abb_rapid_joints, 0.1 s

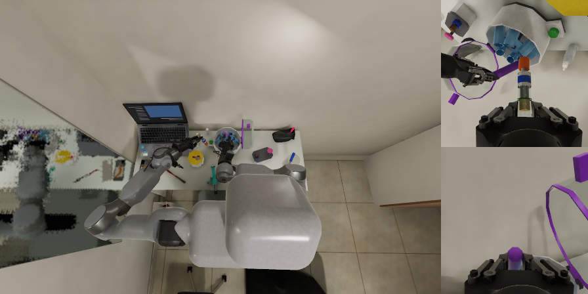R joints -18 71 -58 101 69 20 85, 536 32 198, 91 -2 -41, -15 -95 -28, 24. L joints 63 -20 -7 -112 100 -15 -8, 491 194 255, 66 -62 -43, 46 78 -42, 24. Camera 29 41 1296, 36 2 -93, 2 -100 -2
T_ROB_R: MoveAbsJ [-18.2,71.0,-58.1,100.9,68.6,20.3,84.5], vmax, fine, tool0;
T_ROB_R: g_MoveTo 23.8;
T_ROB_L: MoveAbsJ [63.0,-20.5,-7.0,-111.5,100.0,-14.6,-7.6], vmax, fine, tool0;
T_ROB_L: g_MoveTo 23.9;

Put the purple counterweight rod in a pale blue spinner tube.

T_ROB_R: MoveAbsJ [-20.5,71.2,-56.3,100.0,67.6,19.7,83.3], vmax, fine, tool0;
T_ROB_R: g_MoveTo 0.0;
T_ROB_L: g_MoveTo 0.0;
